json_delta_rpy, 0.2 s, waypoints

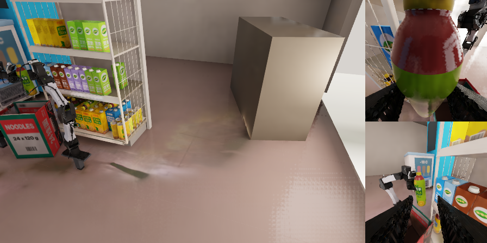R 135 -121 581, 45 89 4, 90 -45 0, 49. L 209 119 476, 34 -93 -16, -94 -34 -2, 68. Camera -907 -1571 1074, 80 27 -53, 32 -95 0

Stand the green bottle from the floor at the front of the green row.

{"right": {"position": {"x": 0.7, "y": 1.7, "z": -1.2}, "rotation": {"roll": 0.4, "pitch": -0.3, "yaw": 0.3}}, "left": {"position": {"x": -7.4, "y": -45.1, "z": 19.0}, "rotation": {"roll": -1.1, "pitch": -1.0, "yaw": -1.5}, "grip": 0.29}}
